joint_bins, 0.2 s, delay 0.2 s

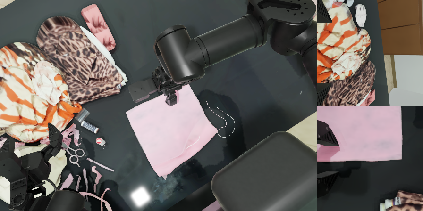R joints -74 -26 88 -102 -64 83 10, 386 -52 35, 0 4 -100, 99 -17 0, 53. L joints -1 10 23 -133 -26 68 -61, 487 347 179, 80 -21 -56, -25 -97 0, 108. Camera 185 114 1066, 17 -11 -98, -56 -83 0

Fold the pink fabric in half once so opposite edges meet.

123 130 138 133 120 119 124 95 128 128 128 128 128 128 128 255
